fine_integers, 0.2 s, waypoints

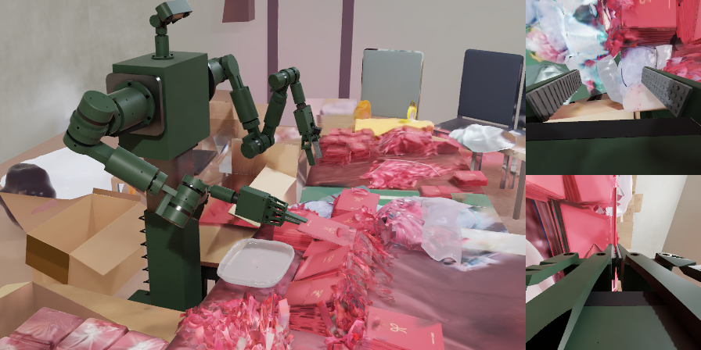R 476 -33 141, 98 1 -21, 21 2 98, 2. L 395 429 180, 29 -1 -96, -1 -100 1, 85. Camera 947 -1676 918, -32 88 -34, 94 34 0
47632,-3266,14121,13428,13767,10986,169,39473,42896,18013,30983,-65,4658,8520

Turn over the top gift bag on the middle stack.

47694,-3264,16467,15041,12610,12273,0,39473,42896,18013,30983,-65,4658,8520
